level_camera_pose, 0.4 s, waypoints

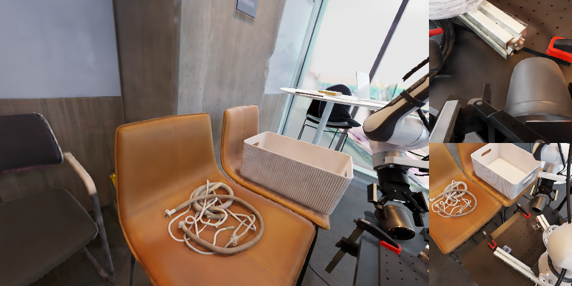R 606 363 371, -16 64 -75, -96 6 26, 85. Camera 407, 5 41 91, 99 -12 0
R651591343484564425404506526085

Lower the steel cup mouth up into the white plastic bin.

R647592345478558422404500527085
